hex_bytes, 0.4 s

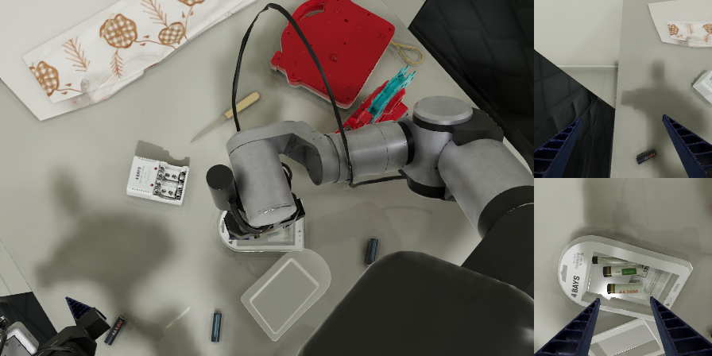R -2 1042 207, 0 100 -1, 95 1 31, 64. L -332 891 36, -53 59 61, 76 3 64, 103. Camera 1081, 0 96 28, 100 0 0

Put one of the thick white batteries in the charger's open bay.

81780887E7FA8097FA649800800800800800800000
